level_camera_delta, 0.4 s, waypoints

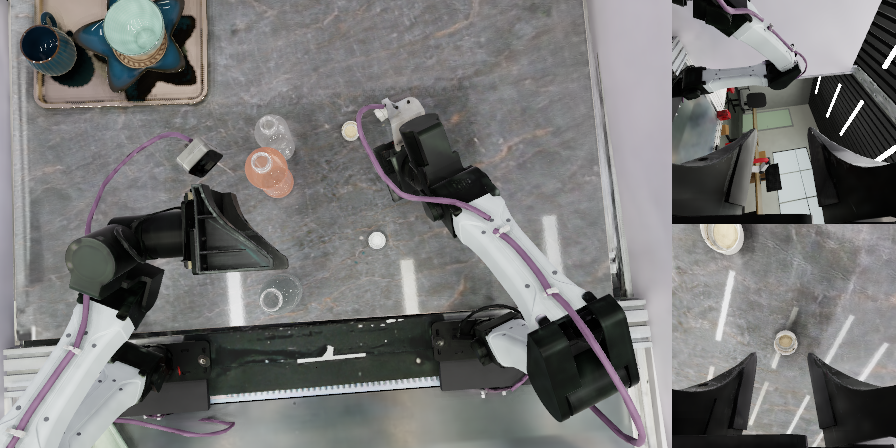R 123 876 153, -21 88 42, 90 1 45, 56. L -81 578 0, 98 -16 8, -16 -99 0, 54. Camera 931, -1 100 6, 100 1 0

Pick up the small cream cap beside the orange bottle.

R501518504500500500499 L500500500500500500500
